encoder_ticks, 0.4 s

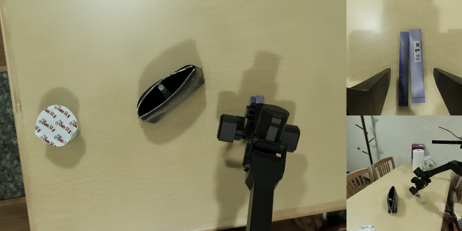R joints -22 127 88 -25 -2 -5, 479 -187 33, 43 -13 -89, -29 -96 0, 53. Camera 434 18 1213, 8 0 -100, -13 -99 -1
1798,3492,3054,1763,2023,1996,53

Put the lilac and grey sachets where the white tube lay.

1799,3516,3077,1764,2026,1999,53
